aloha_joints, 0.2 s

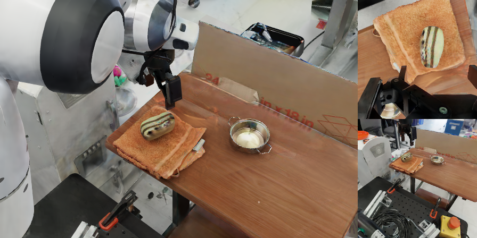R joints 0 10 21 -127 -7 138 43, 516 194 153, 0 0 -100, 29 96 0, 88. Camera -40 -326 890, 53 44 -73, 64 -77 0
[0.007, 0.183, 0.359, -2.213, -0.128, 2.404, 0.750, 0.99]

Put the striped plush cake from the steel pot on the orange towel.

done
